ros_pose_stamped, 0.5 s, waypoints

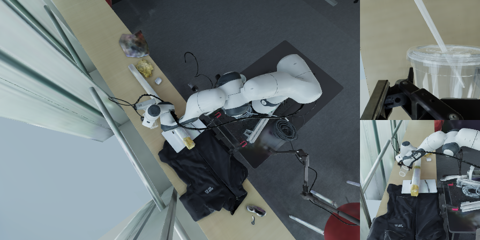R 700 -419 33, 11 -32 -94, -97 16 -17, 83. Camera 700 -8 1102, -16 -23 -96, -82 57 0
pose: {position: {x: 0.6999, y: -0.4193, z: 0.0325}, orientation: {x: 0.627, y: -0.760, z: 0.161, w: 0.059}}
gripper: {position: 0.0829}

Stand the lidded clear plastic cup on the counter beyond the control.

pose: {position: {x: 0.6971, y: -0.4197, z: 0.0375}, orientation: {x: 0.627, y: -0.755, z: 0.176, w: 0.081}}
gripper: {position: 0.0827}
